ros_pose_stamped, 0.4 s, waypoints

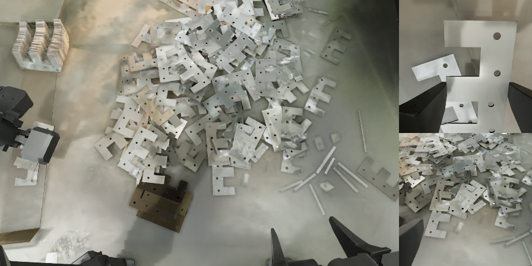R 105 -148 208, 81 16 -56, 18 -98 -2, 86. L 265 359 61, -1 -4 -100, -28 -96 4, 45. Camera 139 6 615, 27 -1 -96, 0 -100 1
right_pose: {position: {x: 0.1049, y: -0.1477, z: 0.2079}, orientation: {x: -0.881, y: -0.075, z: -0.465, w: 0.051}}
right_gripper: {position: 0.0859}
left_pose: {position: {x: 0.2654, y: 0.3594, z: 0.0611}, orientation: {x: 0.989, y: -0.144, z: -0.002, w: 0.022}}
left_gripper: {position: 0.0450}

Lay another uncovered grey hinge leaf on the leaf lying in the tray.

right_pose: {position: {x: 0.1048, y: -0.1477, z: 0.2080}, orientation: {x: -0.881, y: -0.075, z: -0.465, w: 0.051}}
right_gripper: {position: 0.0860}
left_pose: {position: {x: 0.2342, y: 0.3960, z: 0.0219}, orientation: {x: 1.000, y: 0.021, z: -0.001, w: 0.020}}
left_gripper: {position: 0.0377}
